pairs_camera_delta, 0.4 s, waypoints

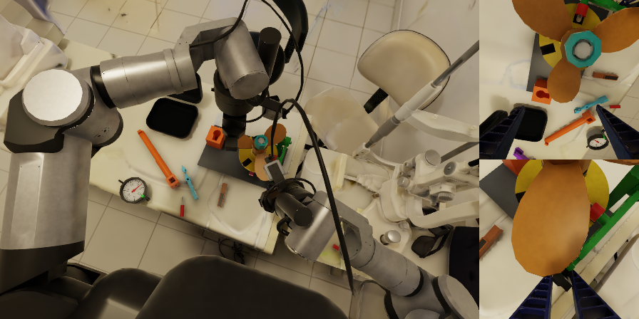R 100 83 733, -20 -19 96, 90 -41 11, 26. L -18 -77 665, -1 34 94, -5 94 -34, 103. Camera 786, 0 -33 -94

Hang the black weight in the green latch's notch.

R: position x=-3 y=-3 z=+2 rotation rx=+1.3 ry=-1.0 rz=+0.4 grip=-26 | L: position x=+0 y=+0 z=+0 grip=+1
